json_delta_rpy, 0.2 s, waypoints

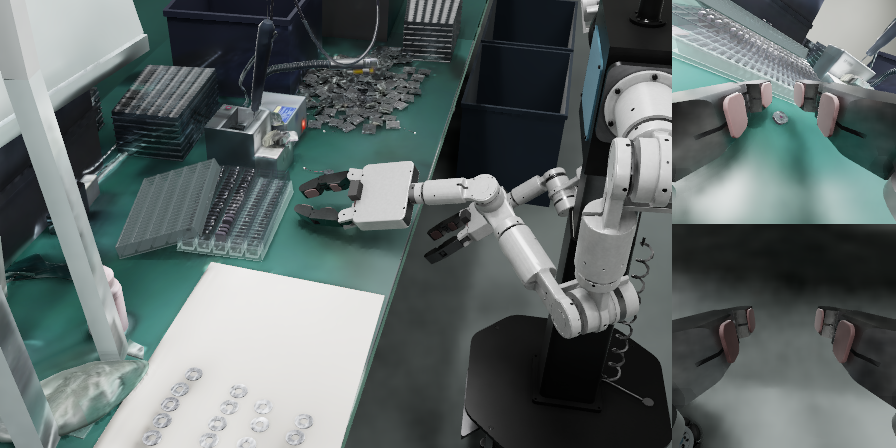R 410 -438 -418, 74 0 -67, 0 -100 0, 101. L 697 66 47, 94 -17 -31, -2 -91 41, 44. Base. Camera 300 1678 1165, 16 -80 -58, -98 -19 0

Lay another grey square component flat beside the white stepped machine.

{"right": {"position": {"x": 0.0, "y": -0.1, "z": 0.0}, "rotation": {"roll": -0.1, "pitch": 0.1, "yaw": 0.0}}, "left": {"position": {"x": 1.0, "y": 2.8, "z": 7.2}, "rotation": {"roll": 2.8, "pitch": 0.9, "yaw": 0.2}, "grip": 0.62}}
